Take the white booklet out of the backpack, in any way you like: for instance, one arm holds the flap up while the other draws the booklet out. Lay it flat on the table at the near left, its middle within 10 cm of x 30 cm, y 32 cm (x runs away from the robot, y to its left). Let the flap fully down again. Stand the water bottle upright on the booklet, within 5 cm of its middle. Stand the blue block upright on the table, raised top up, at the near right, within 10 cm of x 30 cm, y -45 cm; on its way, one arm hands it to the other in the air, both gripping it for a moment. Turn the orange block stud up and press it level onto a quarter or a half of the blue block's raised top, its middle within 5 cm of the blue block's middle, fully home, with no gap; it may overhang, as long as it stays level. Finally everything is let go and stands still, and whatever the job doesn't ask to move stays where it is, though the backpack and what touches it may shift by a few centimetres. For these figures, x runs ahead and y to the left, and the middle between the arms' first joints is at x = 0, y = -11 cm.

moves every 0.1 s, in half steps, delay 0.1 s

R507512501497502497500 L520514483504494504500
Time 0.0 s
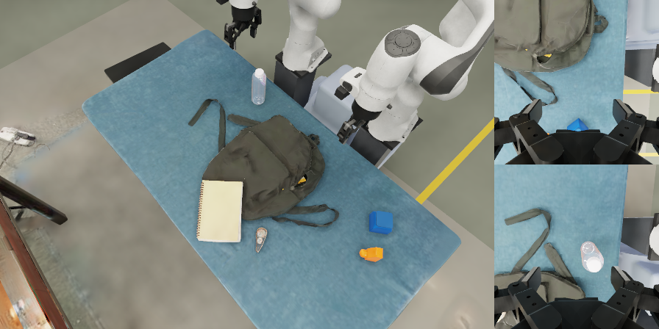C562 R499695475498600499574502567085e589612554 L580695381499600500577501564085e670611459

R516526503494506495500 L542528468509486508500
R522538506491508492500 L561540452512480513500
R523536504491508492500 L552538463511486512500
R527538503487510491500 L553544464511486512500
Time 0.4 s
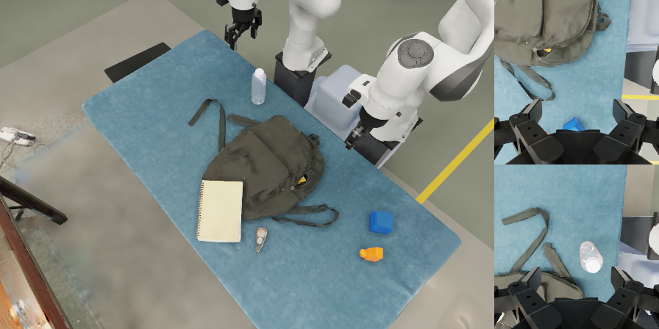C562 R500698476500600499575501566085e589612554 L587698375495600504571501571085e671611459

R531540501485512490500 L552546466512486513500
R536542502484512491500 L557550460512482516500
R531534504487510494500 L542542471509488514500
R534534504485510492500 L543544466511486515500
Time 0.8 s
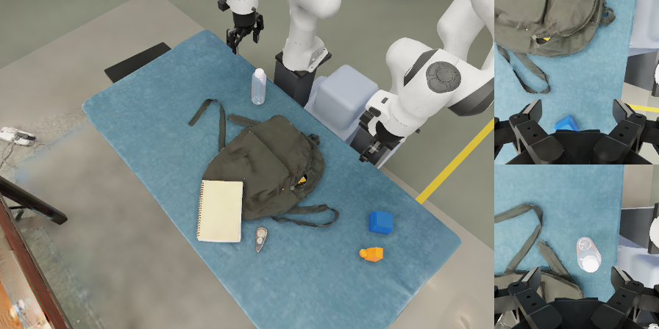C562 R502702476504600496577500564085e589612555 L594702370490599507565502576085e671611459

R536534502484512491500 L545546465512486516500
R538538502482514490500 L553552456514482518500
R533530502485510492500 L540546464512488513500
R534532501484510494500 L543548461512486513500
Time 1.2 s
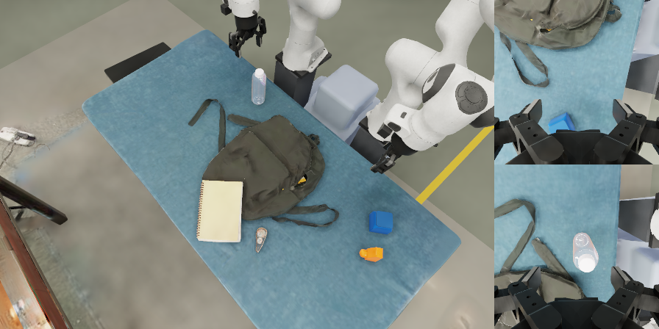C562 R505708478508599492580499560085e590613556 L603707363480597511557503582085e671611457

R535532499484512494500 L544550459511484515500
R540538500483512493500 L552554450512482516500
R534530501485510492500 L542546462509488511500
R528518498488508495500 L546548458509486514500
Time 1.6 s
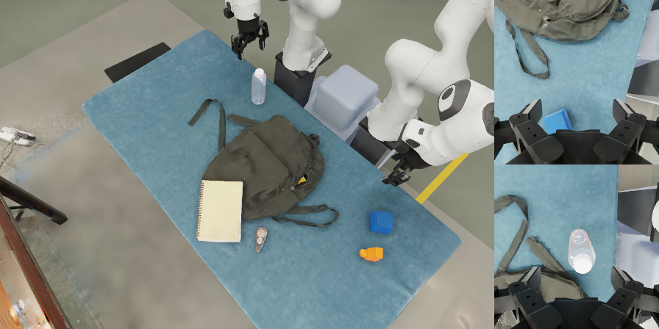C562 R508713479511599488582498557085e590614558 L611713358472595513549502587085e670609453

R521508495489504498500 L547546453509484514500
R516502491490504499500 L555550444509482516500
R516500491490504499500 L545540455509488511500
R516500491490504499500 L549542450509486511500
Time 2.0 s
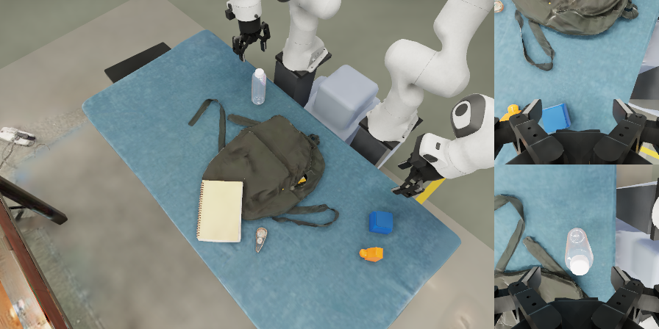C562 R509714478511598486583499556085e591615559 L618718352463592514541503591085e668608448

R515502495493502499500 L551544446508484512500
R511500497 L560550438508482515500
R506500500 L547544450508488509500
L548550449508488509500
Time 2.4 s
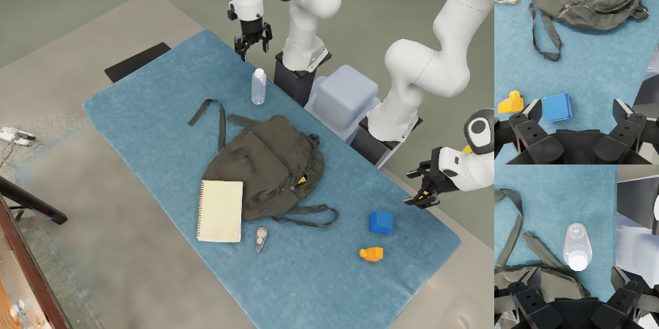C562 R511714478512598483583500556085e592616561 L626723346454588513532503595085e665606440

L546552445506486511500
L553558440508484512500
L545550452507490507500
L537564458507490507500
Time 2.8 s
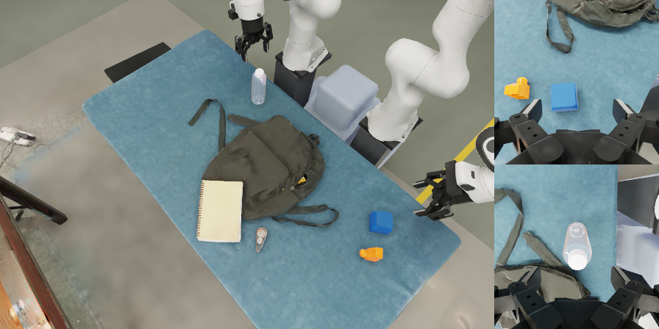C562 R511714478511598482583501555085e593617561 L633728340446584510523503597085e659605429

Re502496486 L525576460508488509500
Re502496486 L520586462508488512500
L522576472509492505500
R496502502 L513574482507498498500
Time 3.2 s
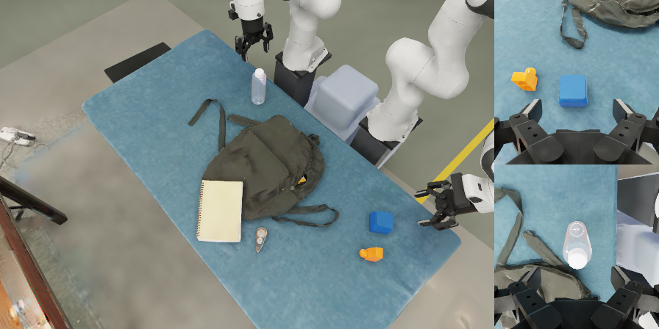C562 R511713477512598482583500555085e593617561 L635737335438578507514503599085e648606416

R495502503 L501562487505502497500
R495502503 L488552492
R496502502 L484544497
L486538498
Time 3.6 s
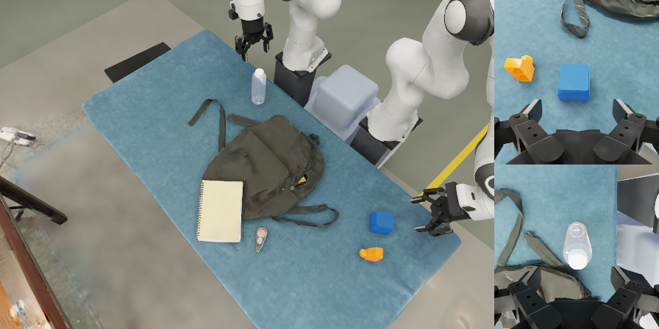C562 R511714478511598482584501554085e594616560 L634744334440579508514500599085e638609406

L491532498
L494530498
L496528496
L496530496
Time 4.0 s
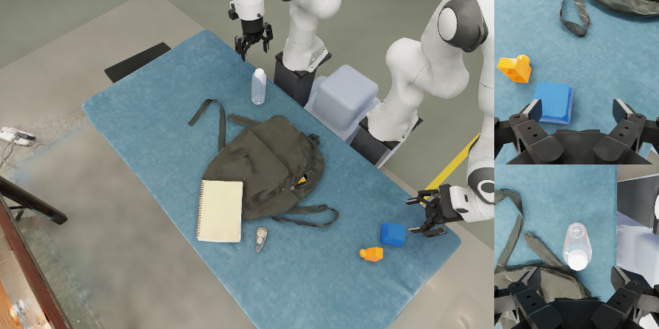C562 R511714478511598483584500555085e594616560 L632747334440579509514500599085e635610404

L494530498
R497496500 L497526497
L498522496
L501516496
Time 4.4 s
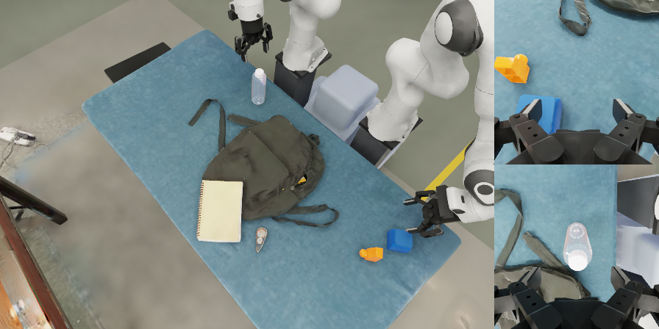C562 R510714478511598483583500555085e593616559 L631749335439579509514500599085e634611402

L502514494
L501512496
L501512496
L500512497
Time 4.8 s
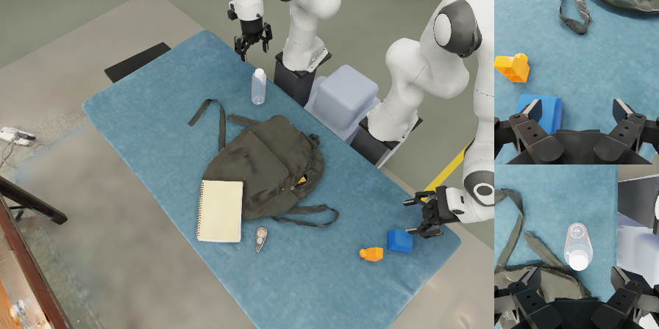C562 R510714478511598483583500555085e593616559 L632750334439579508514500599085e633612401

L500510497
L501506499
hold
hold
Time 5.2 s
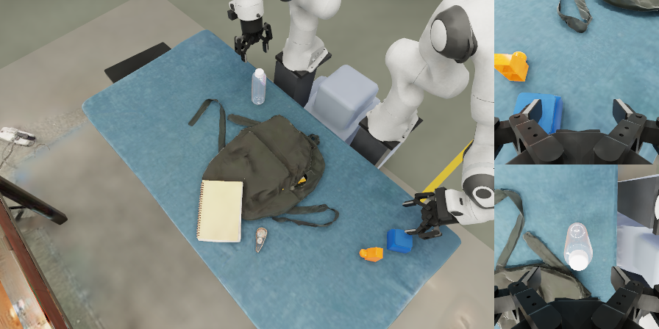C562 R510714478511598483583500555085e593616559 L632751334440579509515500599085e632613399

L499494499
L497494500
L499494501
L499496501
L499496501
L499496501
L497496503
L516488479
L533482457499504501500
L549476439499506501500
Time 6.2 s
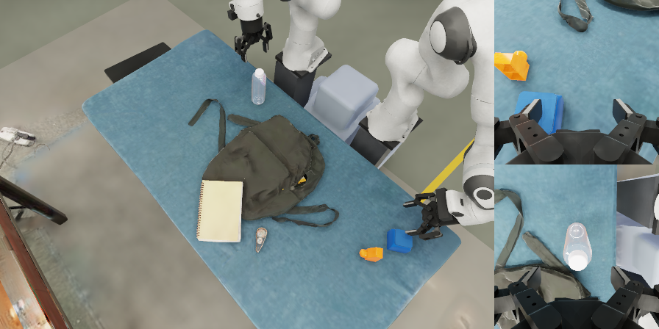C562 R510714478512598483583500555085e593616559 L632750332439578509515501599085e632614398

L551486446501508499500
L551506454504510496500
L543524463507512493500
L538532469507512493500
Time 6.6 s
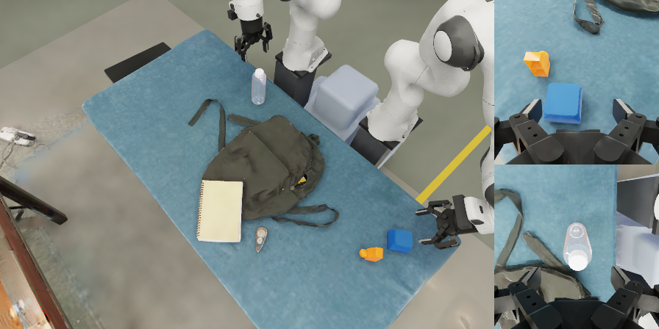C562 R510714478512598483583500555085e593616559 L639745323436577507515504599085e633616394

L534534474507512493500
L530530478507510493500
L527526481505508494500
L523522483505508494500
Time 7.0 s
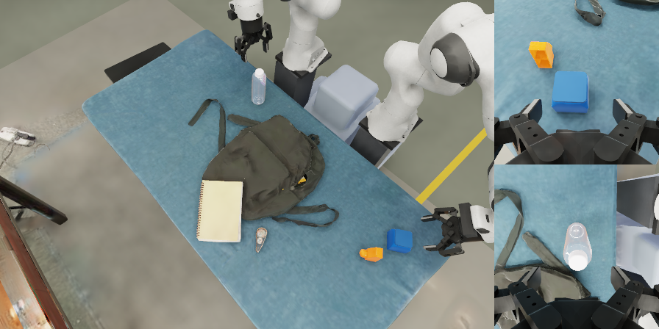C562 R510714478512598483583500555085e593616559 L642748320437577510518502598085e632620389

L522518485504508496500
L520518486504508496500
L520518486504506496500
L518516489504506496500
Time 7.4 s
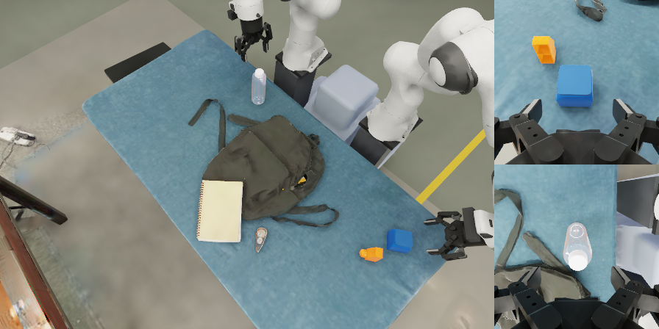C562 R510714478512598483583500555085e593616559 L644749317437577510519502598085e632622386

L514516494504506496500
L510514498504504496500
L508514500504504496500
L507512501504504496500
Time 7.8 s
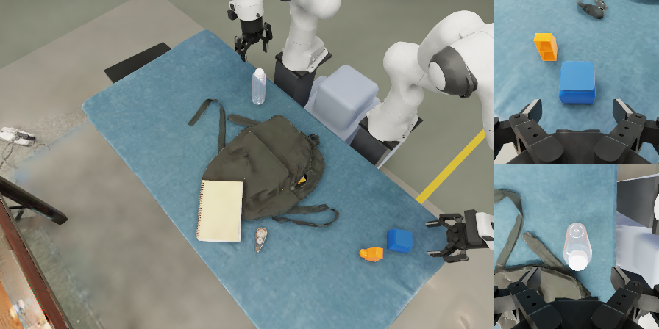C562 R510714478512598483583500555085e593616559 L645749316438577511520502598085e632623384

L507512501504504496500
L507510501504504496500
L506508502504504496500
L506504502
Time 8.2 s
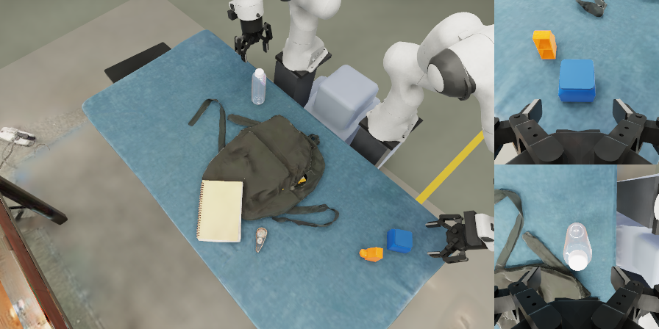C562 R510714478512598483583500555085e593616559 L645751316439578512521501598085e631624383

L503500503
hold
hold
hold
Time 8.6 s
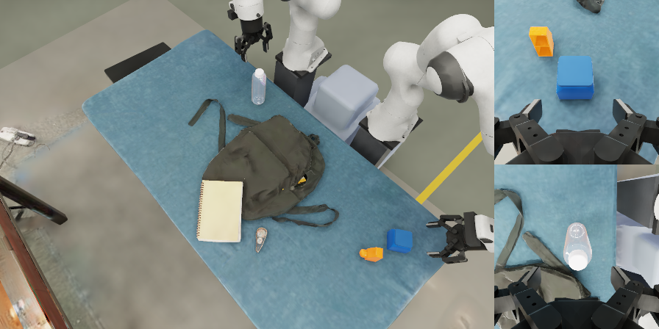C562 R510714478512598483583500555085e593616560 L646751316440579514522500597085e631624383

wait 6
R505532497 L482520502
R509560492 L463542502
R508560491 L466542502
R509572487 L460558502
R506578481 L465566501
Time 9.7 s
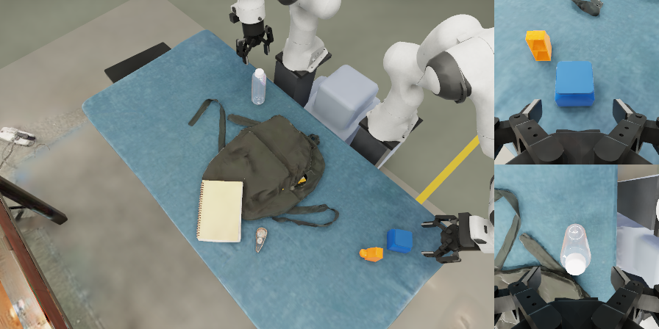C562 R512718478511598483583500556085e593616560 L642753317439578516524499597085e630625382

R503564481 L476558500496496499500
R503566479 L476560503494496498500
R501562477 L477556501494496498500
R501562477 L477554501494498498500
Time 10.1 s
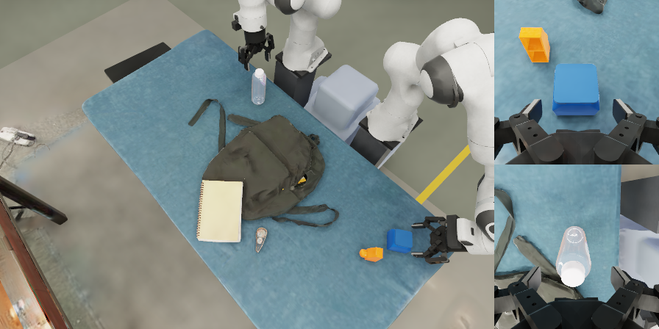C562 R513726478510598483583501556085e588613558 L637760318439578516522498597085e628627380

R502550480 L485544502493498499500
R502546483 L493534499491500498500
R499542483 L501526499491500498500
R499540483 L503522497491500498500
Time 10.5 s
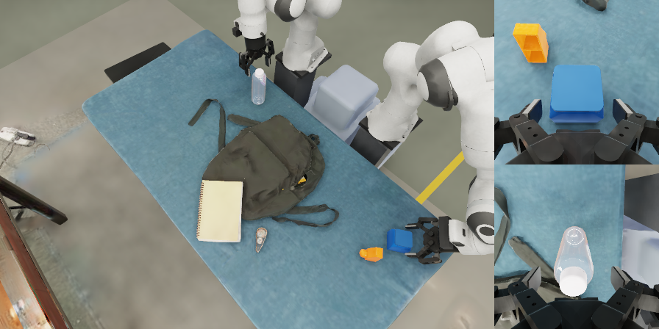C562 R513731476510598483583501556085e584611555 L634763318439578516522497597085e627629379

R500540484 L503520497491498498500
R502540486 L503520497491498498500
R502540486e476476433 L501518501493500499500
R501538487e483478429 L497514503
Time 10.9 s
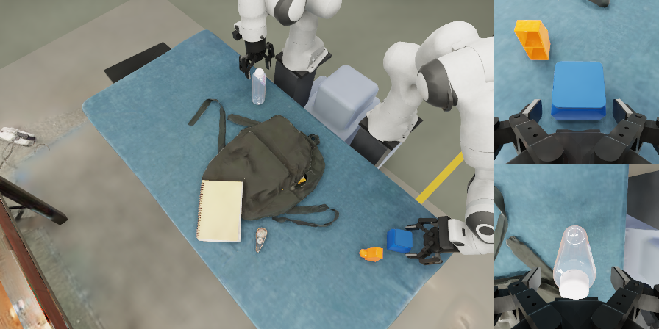C562 R514734475511598482583501556085e582609552 L635764318439578514521499598085e627629379

R494534495 L496508502
R490528499 L497504500
R490524499
R491520495
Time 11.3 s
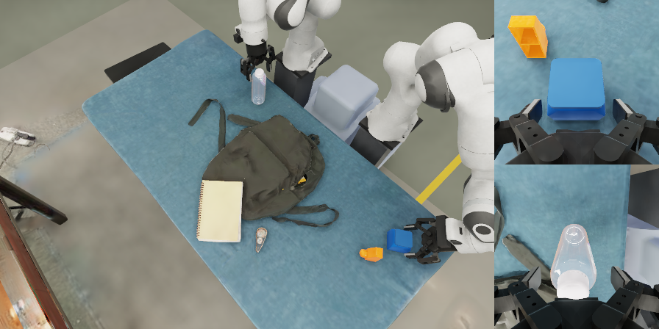C562 R515736475511598483582500557085e582608548 L634766318440579513522501598085e626629379

R491518495
R491518495
R494518498
R496516499
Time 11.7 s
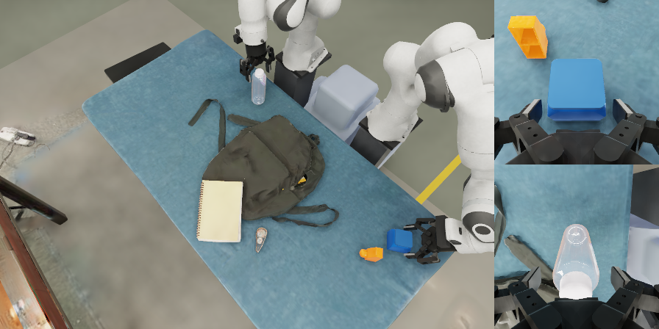C562 R514737474511598482583501556085e581607546 L634766318440579513522501598085e626629379

R499510499
R498502496
R498496496
R498492496
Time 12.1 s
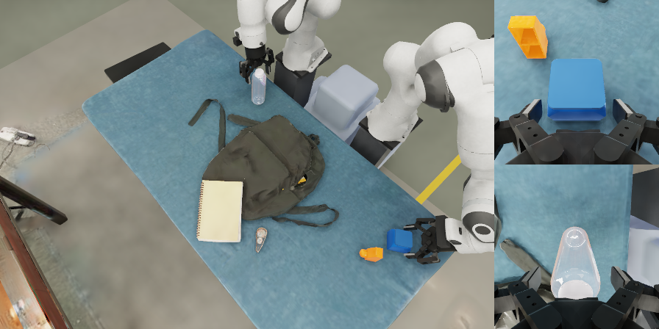C562 R514739474512598483583499555085e579606544 L634766318440579513522501598085e626629379

R500494497
R503496500
R504498501
R503498503
